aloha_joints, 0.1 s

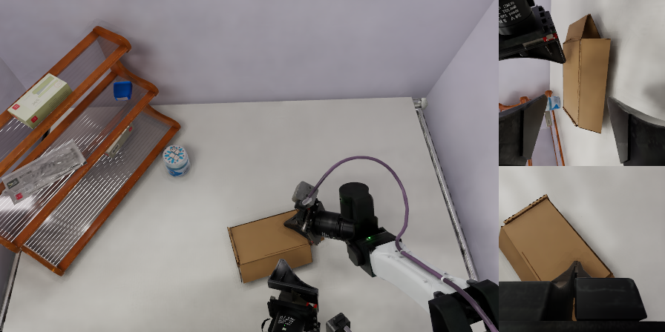R joints 15 95 42 15 -44 -27, 339 -102 74, 37 82 -44, 91 -42 -3, 0. L joints -81 110 55 19 -51 43, 209 -84 85, 84 -38 -38, -46 -14 -88, 86. Camera 58 13 918, 46 -3 -89, -4 -100 1
[-1.408, 1.923, 0.963, 0.334, -0.885, 0.752, 0.99, 0.269, 1.654, 0.727, 0.260, -0.761, -0.465, 0.00]

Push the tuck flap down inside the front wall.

[-1.397, 2.005, 1.083, 0.136, -0.950, 0.655, 1.00, 0.271, 1.672, 0.724, 0.299, -0.757, -0.458, 0.00]
